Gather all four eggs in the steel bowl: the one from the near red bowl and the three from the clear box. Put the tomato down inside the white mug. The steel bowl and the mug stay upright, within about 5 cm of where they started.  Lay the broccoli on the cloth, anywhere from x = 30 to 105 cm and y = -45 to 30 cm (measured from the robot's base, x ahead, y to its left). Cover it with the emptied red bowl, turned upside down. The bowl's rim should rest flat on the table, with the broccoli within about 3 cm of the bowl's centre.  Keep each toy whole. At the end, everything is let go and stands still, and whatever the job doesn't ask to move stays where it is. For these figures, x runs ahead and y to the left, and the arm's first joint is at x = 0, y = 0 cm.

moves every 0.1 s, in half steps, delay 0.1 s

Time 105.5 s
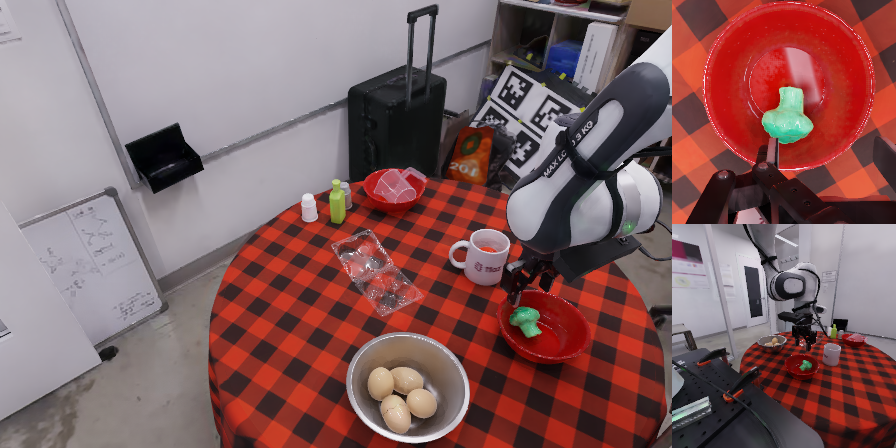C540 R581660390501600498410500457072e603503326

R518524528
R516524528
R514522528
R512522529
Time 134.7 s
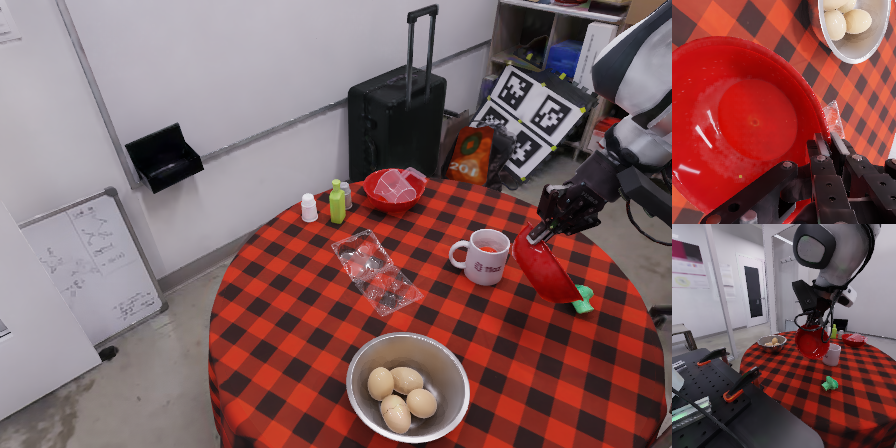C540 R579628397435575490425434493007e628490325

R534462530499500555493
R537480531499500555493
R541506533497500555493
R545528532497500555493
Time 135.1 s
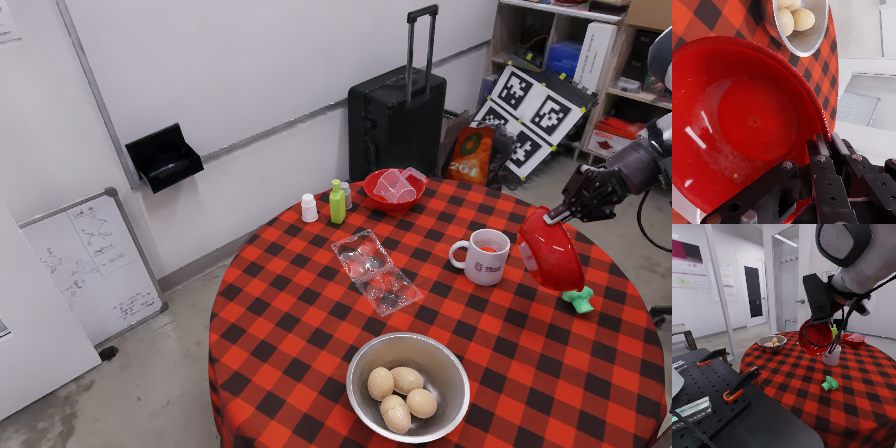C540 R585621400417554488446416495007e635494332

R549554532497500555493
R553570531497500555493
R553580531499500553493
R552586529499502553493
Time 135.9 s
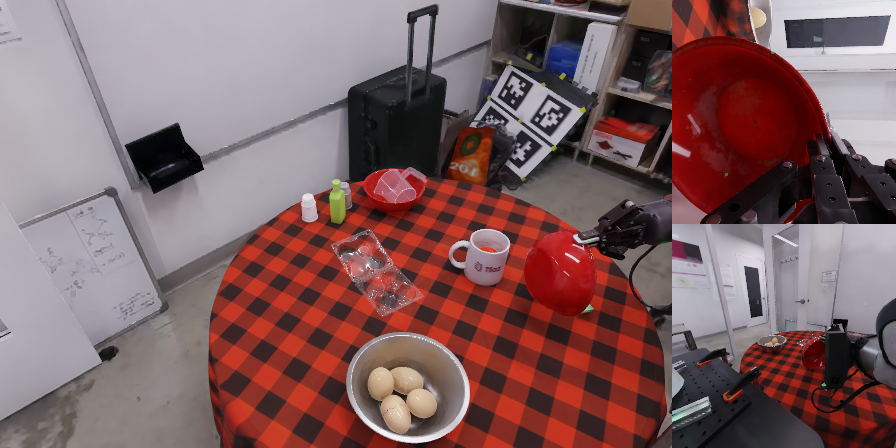C540 R601639403401511487489401502007e649525358

R521536521504500528493
R518532516503500524493
R516528512503500520493
R512522511504500518493
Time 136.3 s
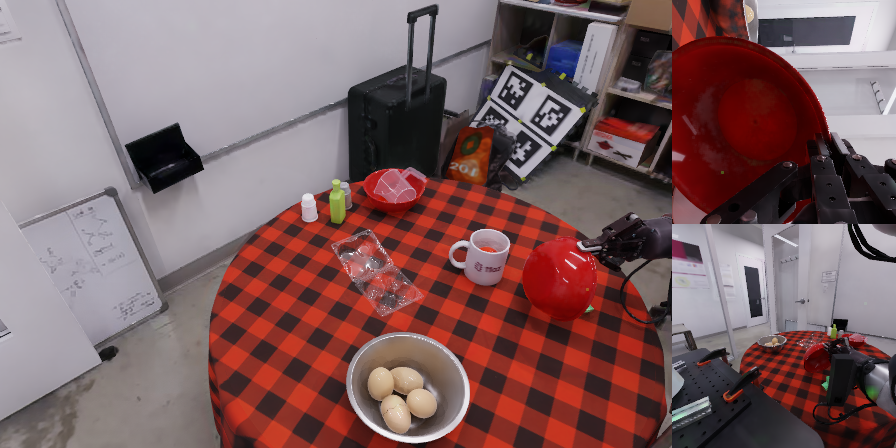C540 R605644405401500487500400503007e655538362

R509518509504500516493
R509516507504500514493
R509516505504500514493
R511516505504498514493
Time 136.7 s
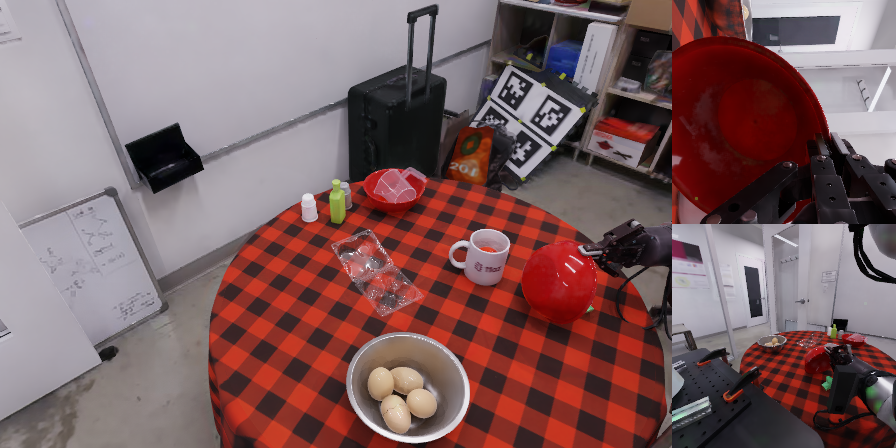C540 R607647406401494488505400504007e657545363

R508514503506498511493
R506510501505498509493
R504504499505498507493
R500502498505498505493
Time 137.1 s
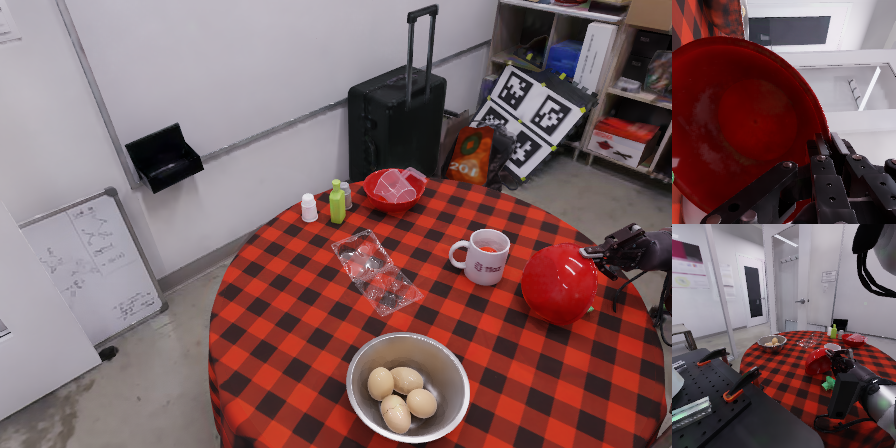C540 R608648407401490488509400504007e659549364

R500500498
hold
hold
hold
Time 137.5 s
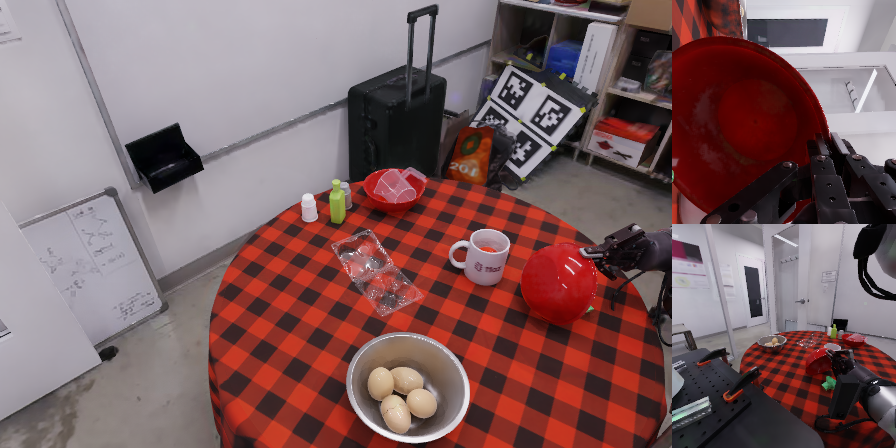C540 R608648407401490487510401502007e659550364

hold
hold
hold
hold
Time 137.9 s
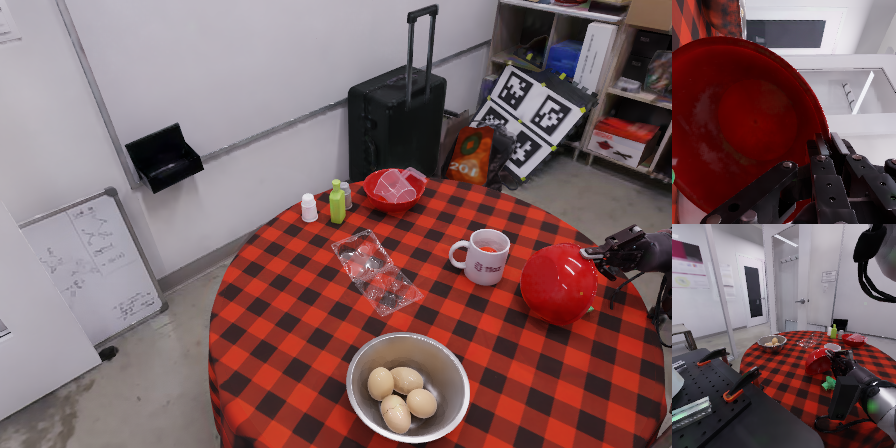C540 R608648406402489487511401502007e659550364

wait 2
R502504500500500498514
R506506501500500498506
R514510502501500492514
R523512503500500488500
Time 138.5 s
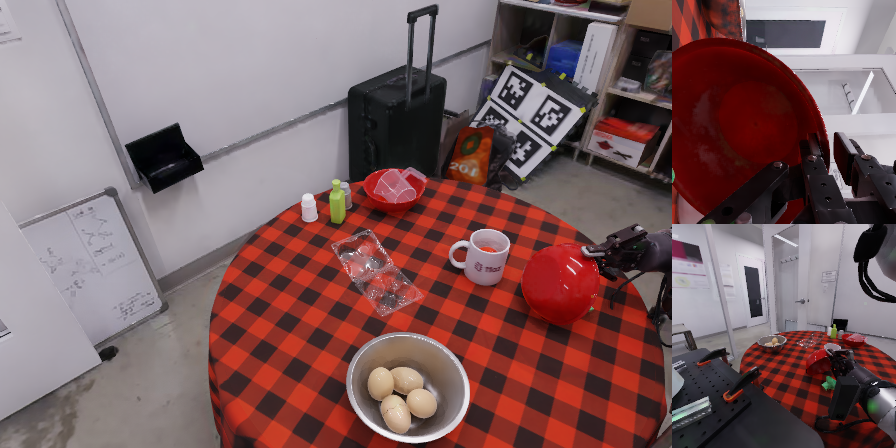C540 R608648406402489487511401501016e659550364

R529516504502502482516
R533518506503502475510
R533520506504502469520
R533518506503500465513
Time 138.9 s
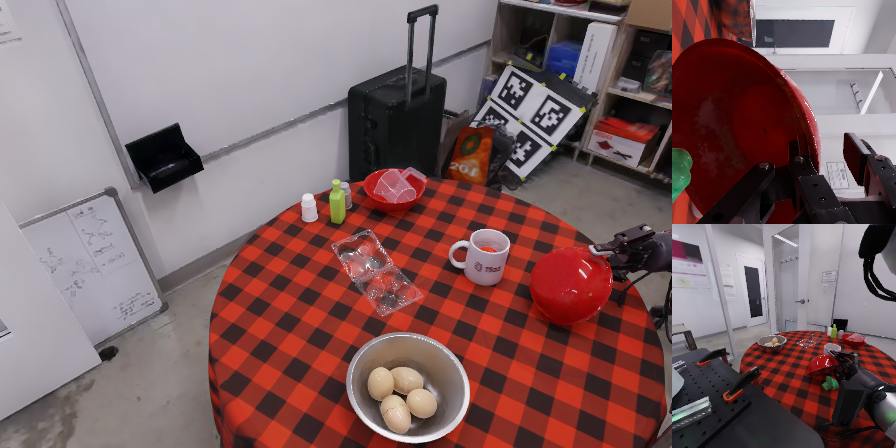C540 R613651407401495487505400501035e660549364

R527516502503500463522
R518518500503500461513
R509520495503500459524
R507520493503502459514
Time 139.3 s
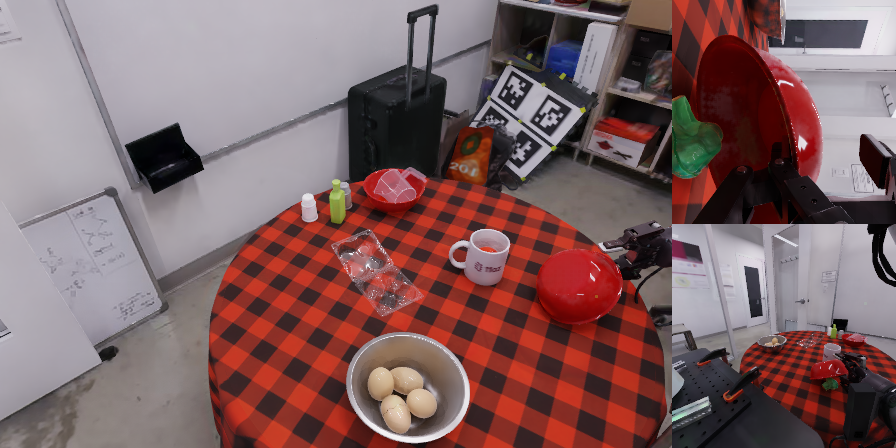C540 R617655409401509487491400498058e658545363

R505522489503502459522
R505524489503502459515
R504528487503502459519
R504532487504502459512
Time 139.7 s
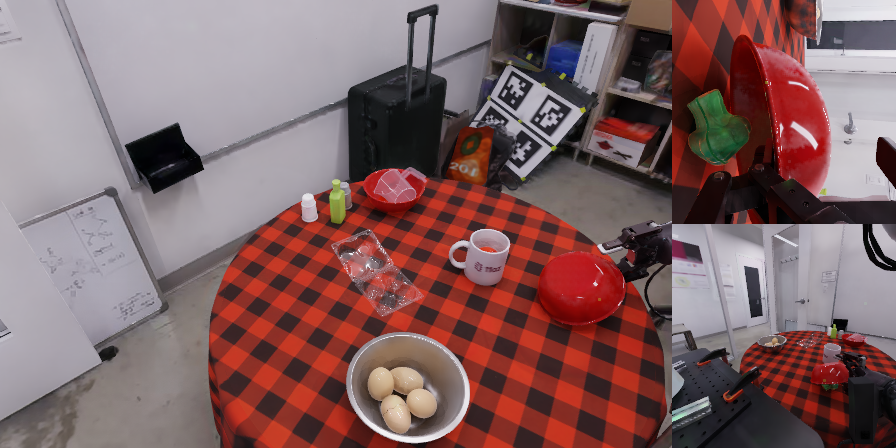C540 R617659409404525486475403496083e653540363

R509536489504502459505
R513540490505504461500
R517540492505504463500
R519540493505504465500
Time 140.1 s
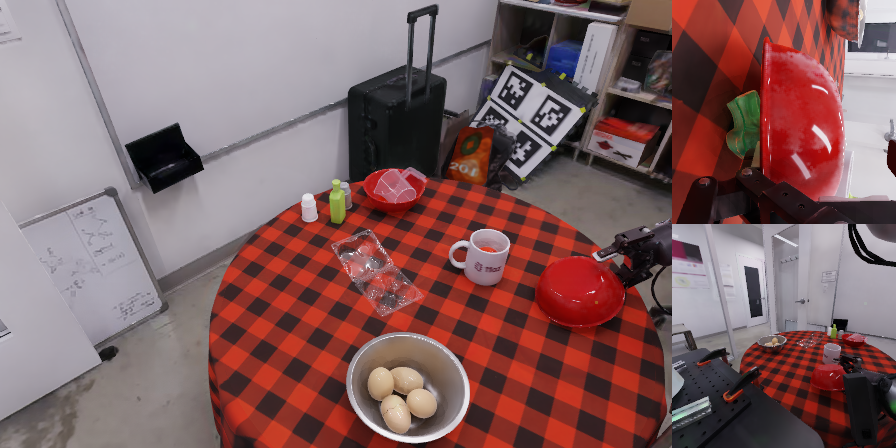C540 R618667409410541486459409494088e648537363

R520536495506506467500
R520532497504506469500
R520526497504506473500
R518520500505506477500
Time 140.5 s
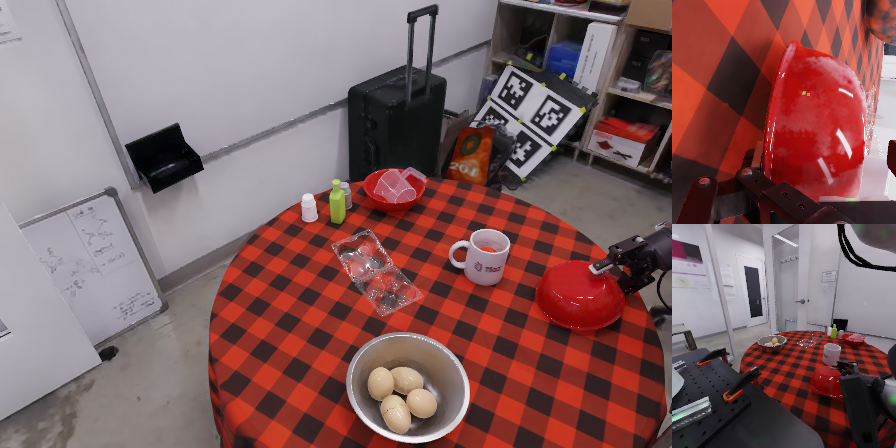C540 R620673408416552486449415493088e644537363

R522512501505508479500
R525508503505508481500
R529502502504508483500
R533500504504508485500
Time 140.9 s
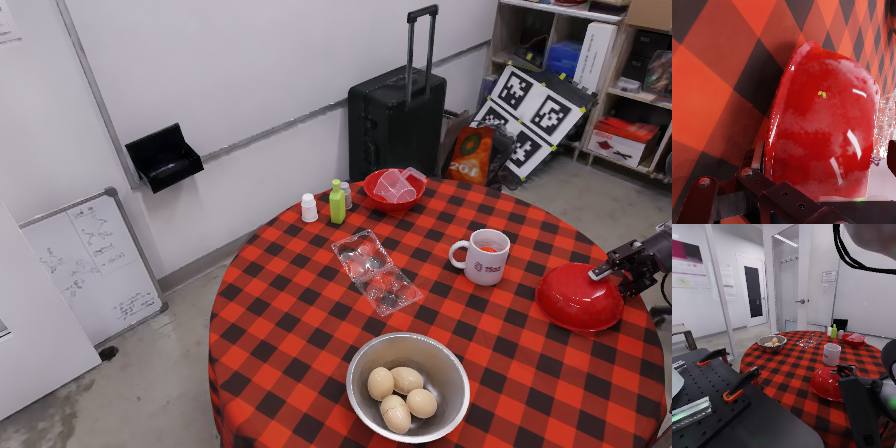C540 R622676408419557486444418492088e643537363

R535496503502506488500
R537496503503506490500
R539494503503506492500
R539494503503504492500
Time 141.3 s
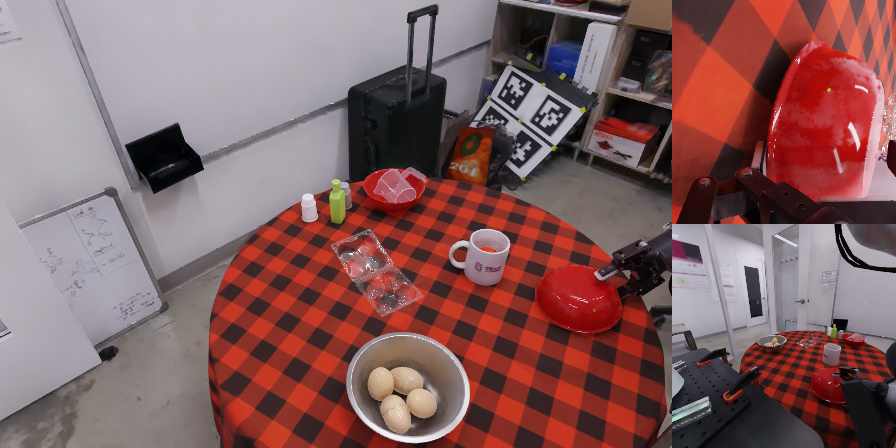C540 R626677409420559487441419492088e643536363

R543492504503504494500
R545492504501504496500
R547486506
R549482507
